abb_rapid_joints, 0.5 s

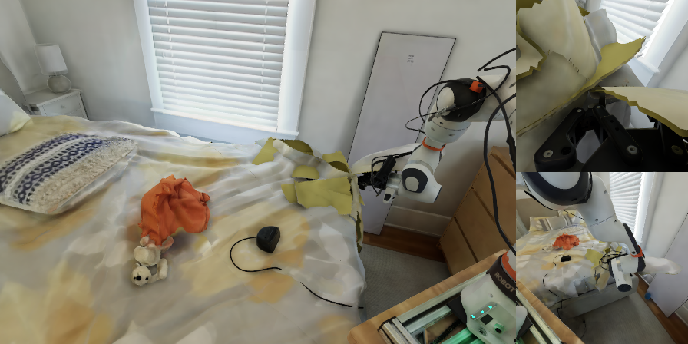R joints -23 66 -8 -97 127 106 -2, 686 -176 38, 90 40 -18, 43 -84 31, 54. Camera -68 646 712, 75 -35 -56, -40 -91 4
MoveAbsJ [-22.8,66.4,-7.7,-97.1,126.9,106.4,-1.8], vmax, fine, tool0;
g_MoveTo 53.7;

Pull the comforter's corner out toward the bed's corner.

MoveAbsJ [-22.7,65.0,-7.6,-98.4,126.5,106.4,-1.4], vmax, fine, tool0;
g_MoveTo 54.0;
